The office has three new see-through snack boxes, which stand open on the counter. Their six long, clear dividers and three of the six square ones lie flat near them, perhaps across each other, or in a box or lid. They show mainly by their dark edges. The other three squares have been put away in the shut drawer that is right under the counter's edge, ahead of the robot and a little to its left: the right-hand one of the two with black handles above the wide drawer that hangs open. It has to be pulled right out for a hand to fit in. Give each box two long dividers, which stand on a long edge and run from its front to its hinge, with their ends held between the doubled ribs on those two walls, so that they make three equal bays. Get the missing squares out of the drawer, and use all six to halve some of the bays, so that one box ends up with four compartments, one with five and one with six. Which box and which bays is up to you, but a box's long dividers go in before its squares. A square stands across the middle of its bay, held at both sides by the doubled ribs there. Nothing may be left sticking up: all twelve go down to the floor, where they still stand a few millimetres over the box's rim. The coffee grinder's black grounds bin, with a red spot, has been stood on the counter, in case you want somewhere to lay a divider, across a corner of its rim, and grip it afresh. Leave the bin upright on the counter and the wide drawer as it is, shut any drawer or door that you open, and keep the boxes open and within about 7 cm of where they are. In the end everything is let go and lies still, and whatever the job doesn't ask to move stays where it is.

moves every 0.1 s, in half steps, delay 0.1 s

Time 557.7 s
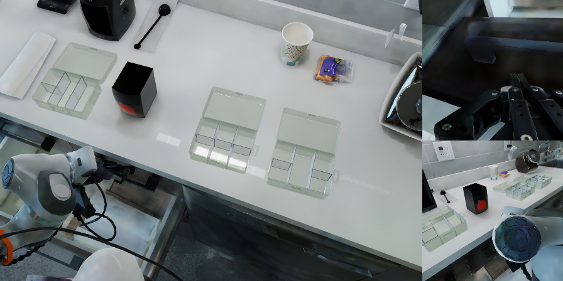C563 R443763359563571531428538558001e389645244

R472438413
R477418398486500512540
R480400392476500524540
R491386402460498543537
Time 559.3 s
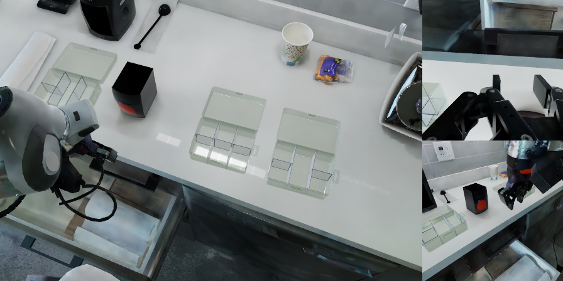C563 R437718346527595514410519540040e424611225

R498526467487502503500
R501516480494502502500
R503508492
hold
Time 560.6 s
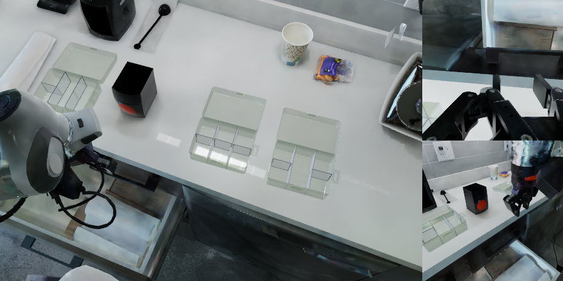C563 R436722342525597508410520540040e426610226

hold
hold
hold
hold
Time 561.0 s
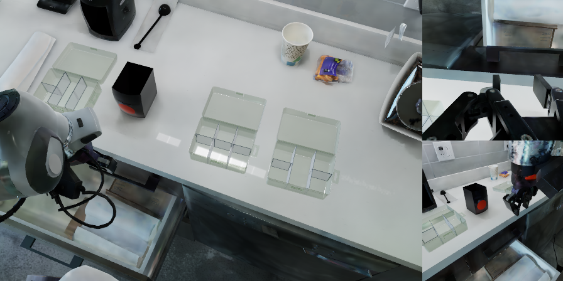C563 R436721342525596509410520540040e425610225

hold
hold
hold
hold
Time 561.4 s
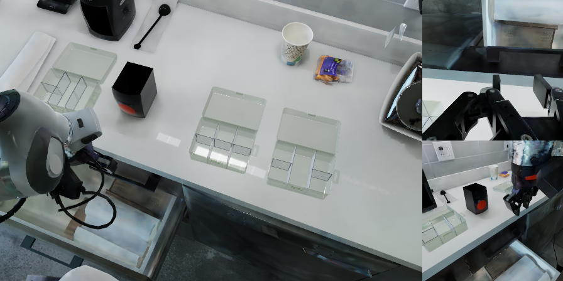C563 R437721342525596509410520540040e425610225

hold
hold
hold
hold
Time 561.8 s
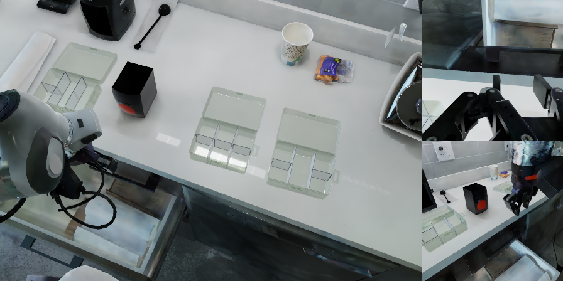C563 R437721342525596509410520540040e425610225

hold
hold
hold
hold
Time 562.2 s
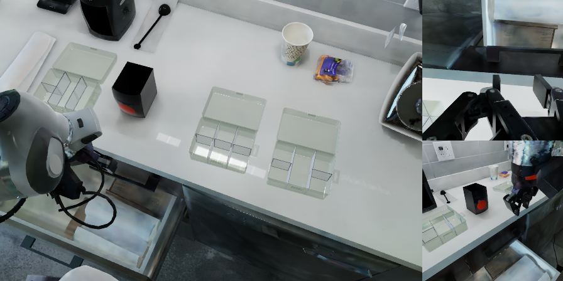C563 R437721342525596509410520540040e425610225

done
